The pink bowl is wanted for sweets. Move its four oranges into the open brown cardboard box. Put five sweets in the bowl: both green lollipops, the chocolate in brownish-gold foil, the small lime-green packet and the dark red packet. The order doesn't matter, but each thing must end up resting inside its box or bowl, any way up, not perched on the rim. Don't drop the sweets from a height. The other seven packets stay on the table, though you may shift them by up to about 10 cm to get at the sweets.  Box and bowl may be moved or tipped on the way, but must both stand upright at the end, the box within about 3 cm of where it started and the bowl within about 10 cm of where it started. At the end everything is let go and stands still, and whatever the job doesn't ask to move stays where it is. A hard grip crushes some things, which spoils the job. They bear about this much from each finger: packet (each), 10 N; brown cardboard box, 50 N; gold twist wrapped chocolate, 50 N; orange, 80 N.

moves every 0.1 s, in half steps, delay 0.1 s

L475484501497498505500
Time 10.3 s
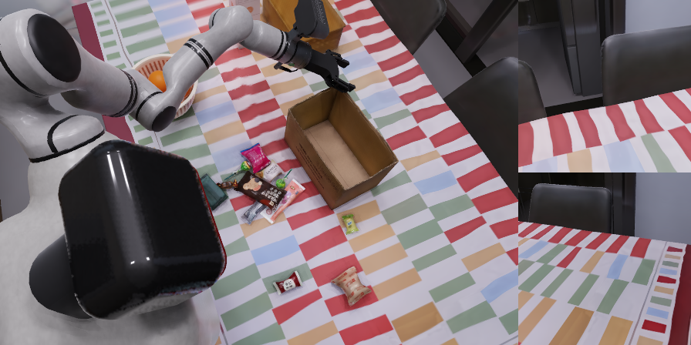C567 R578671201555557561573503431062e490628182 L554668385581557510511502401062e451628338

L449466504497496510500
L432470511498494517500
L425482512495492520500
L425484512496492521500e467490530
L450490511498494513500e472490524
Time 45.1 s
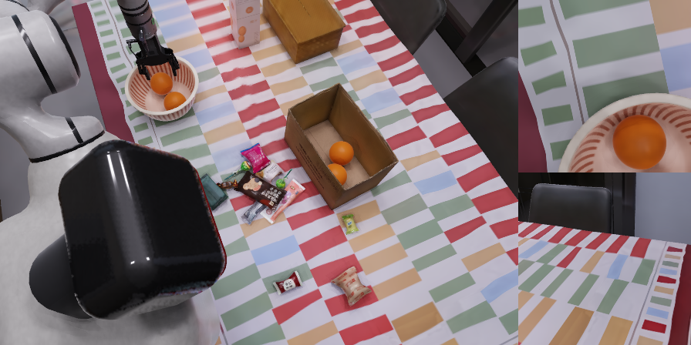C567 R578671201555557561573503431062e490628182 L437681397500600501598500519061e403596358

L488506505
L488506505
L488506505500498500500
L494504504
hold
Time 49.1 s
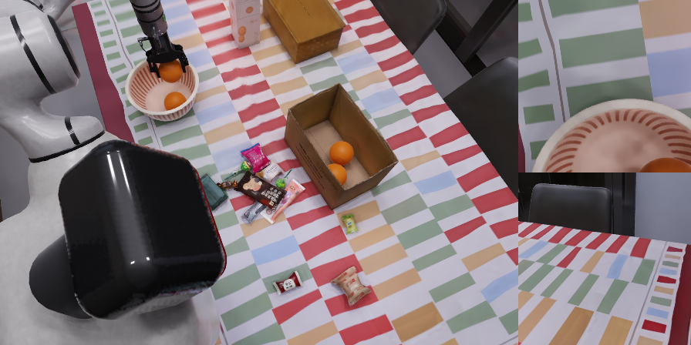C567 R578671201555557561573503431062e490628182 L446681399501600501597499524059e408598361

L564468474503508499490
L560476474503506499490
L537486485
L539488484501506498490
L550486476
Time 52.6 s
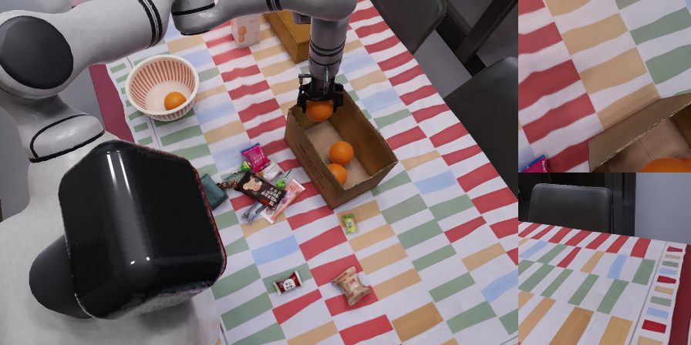C567 R578671201555557561573503431062e490628182 L535664359511599506599489495059e475594360

L526566502501506498490
L517570506501504498490
L509544504
L506544505
L510556512
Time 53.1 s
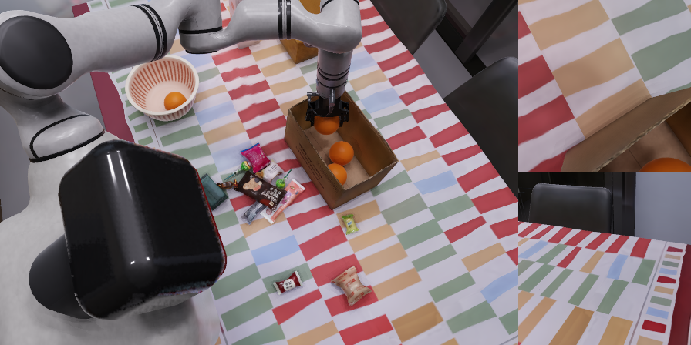C567 R578671201555557561573503431062e490628182 L541679359513599506599487491059e478599355

L507562508
L509544504500502500490
L507534504
L507530504
L504526504
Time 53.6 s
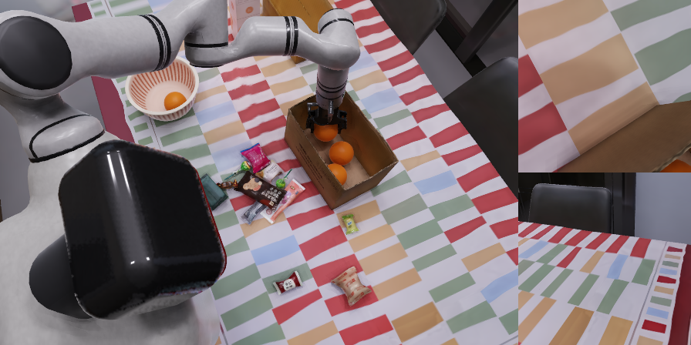C567 R578671201555557561573503431062e490628182 L542691361513599506599488490059e480601351

L504520504
L505516503
L504514502
L504514502
L503514504
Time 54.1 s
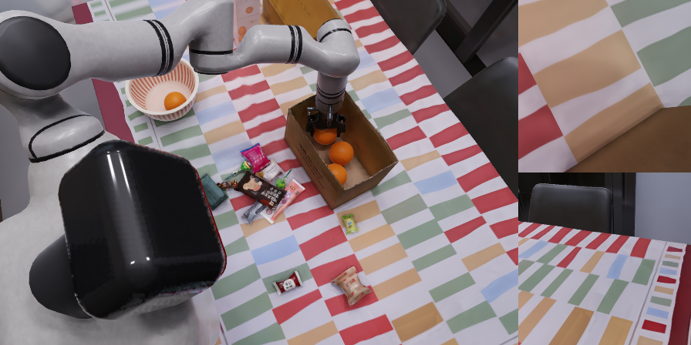C567 R578671201555557561573503431062e490628182 L543696362513599507599488490059e482602348

L505512503
L504506500
hold
hold
hold
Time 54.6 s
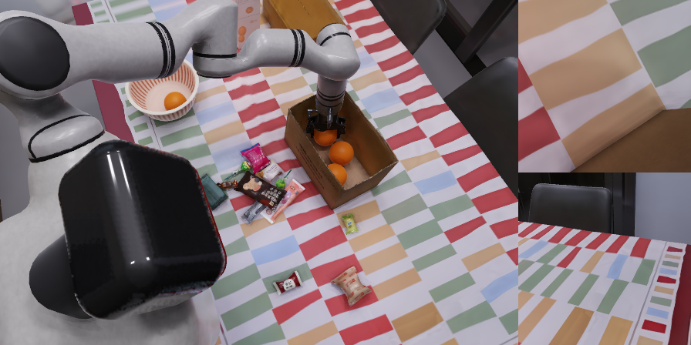C567 R578671201555557561573503431062e490628182 L544698362513599507599488490059e483602346

hold
L501500503501500498514
hold
L496502504
L496500503
hold
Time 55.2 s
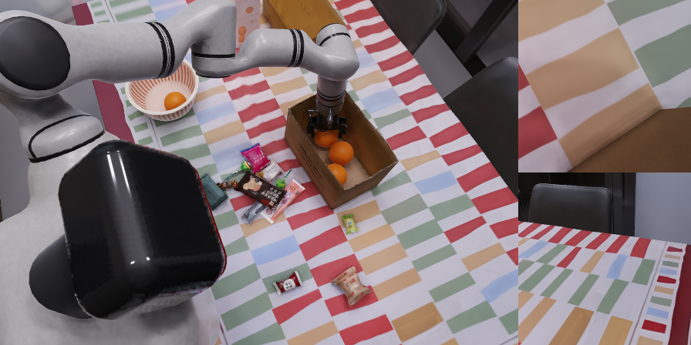C567 R578671201555557561573503431062e490628182 L544698362514599507599487490061e483602347

hold
L496474498
L496448496
L495416497497494501500
L491398496495486502500
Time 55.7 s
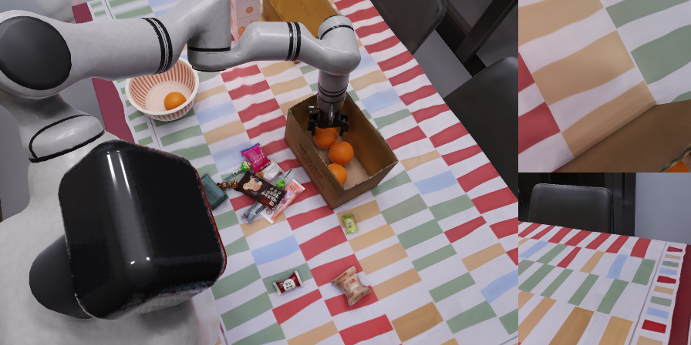C567 R578671201555557561573503431062e490628182 L543690361513599506599487491061e480601351

L486390497486482497500
L477390497479480494500
L441412515476476495500
L420430522471478495500
L412466532477480497500
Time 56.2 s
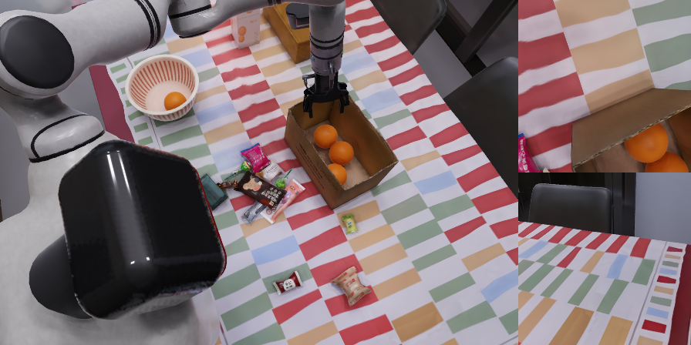C567 R578671201555557561573503431062e490628182 L536665360517598491598484511061e472595361

L424488531483482498500
L428500524485484499500e432522515
L454500515491492500500e462516505
L453508514495492502500
L446508518493488501500
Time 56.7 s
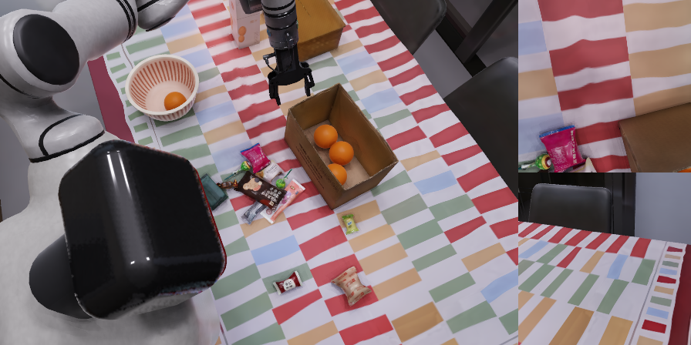C567 R578671201555557561573503431062e490628182 L519662366520596481596485525061e455598368

L427512526494486504500
L457506514496492503500
L456506516500492504500
L445506520503488504500
L427510526504484506500
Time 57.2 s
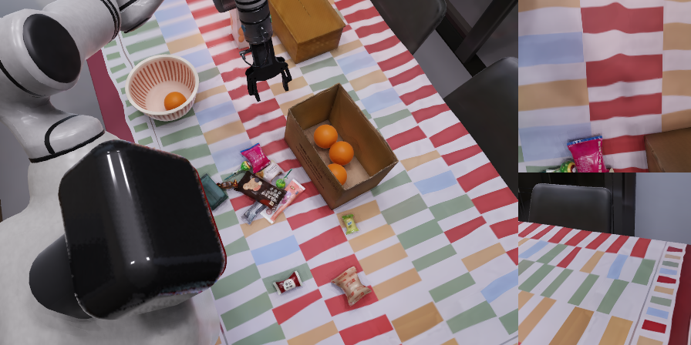C567 R578671201555557561573503431062e490628182 L506664371520596480593488535061e444600369

L454506515502490505500
L457508514505492507500
L445510520510490507500
L428514524511486510500
L454508515505490507500
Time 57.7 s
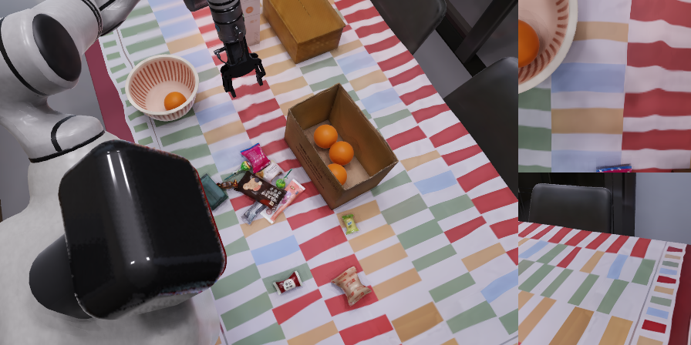C567 R578671201555557561573503431062e490628182 L491667376515598487590492544061e433601368

L455510513505490507500
L443514516508488506500
L428520518511486510500
L456512512505490507500
L458514508504490506500
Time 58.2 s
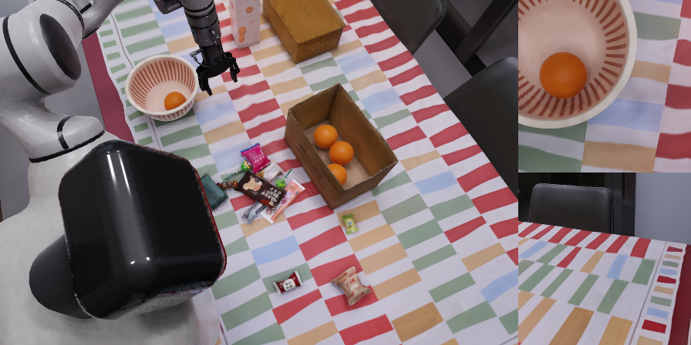C567 R578671201555557561573503431062e490628182 L477670380509599495585495552061e423602365

L444520510505488507500
L429526512507484508500
L459516506504490504500
L459518502503490504500
L451524504503488504500
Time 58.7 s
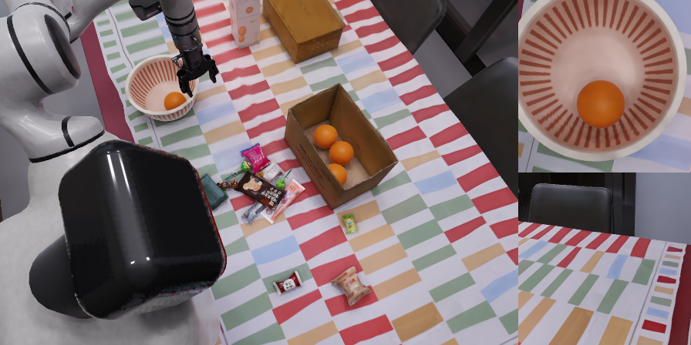C567 R578671201555557561573503431062e490628182 L465675382504600500580497561061e415603362

L440528504502486505500
L459520502501490503500
L468516502499494502500
L474514503
L475512501500496500500e487512482
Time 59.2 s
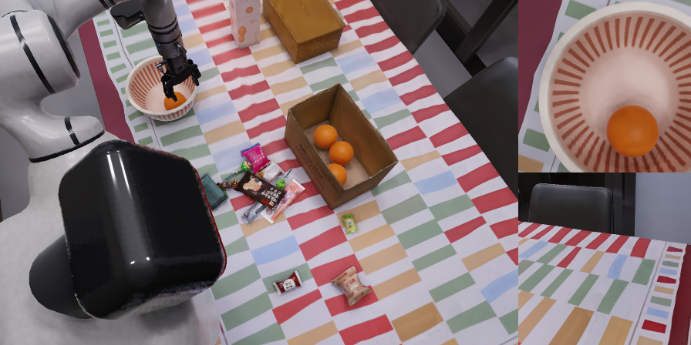C567 R578671201555557561573503431062e490628182 L453680383500600500574499567061e409604357

L480510499e491512482
L484510496500496500500
L487508498
L488506501500496500500
L490506502
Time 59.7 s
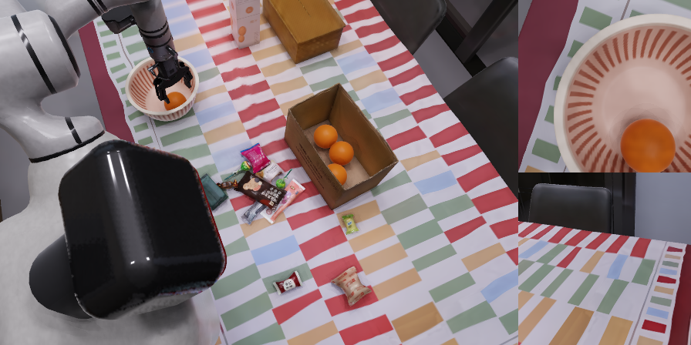C567 R578671201555557561573503431062e490628182 L448682384500600501572500569061e406606354

L490506502
L494504499
hold
hold
hold
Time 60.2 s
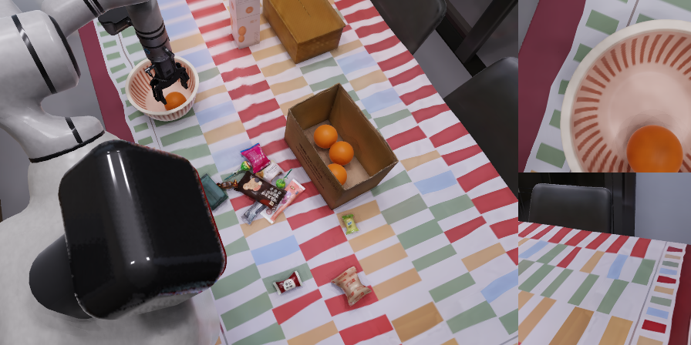C567 R578671201555557561573503431062e490628182 L447683384500600500572500570061e405606353

hold
L493524510
L487546516
L486542511
L496534504
L497532501
L501530498
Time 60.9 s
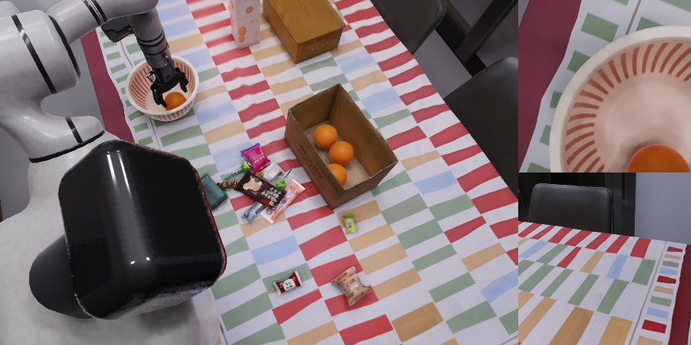C567 R578671201555557561573503431062e490628182 L444692386500600501572500570061e406608351

L503524499
L504520500
L503516499
L503516499
L502516501
